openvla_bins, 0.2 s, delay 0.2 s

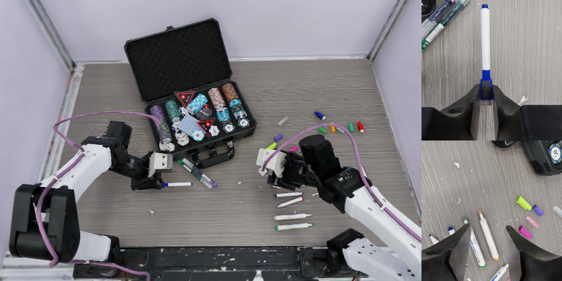R 182 81 907, -58 -5 81, 24 -97 11, 41. L -148 124 952, 72 36 59, 2 84 -54, 12. Camera 951, -3 -50 -86

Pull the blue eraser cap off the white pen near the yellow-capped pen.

128 128 128 128 128 128 124 150 122 128 122 130 130 0
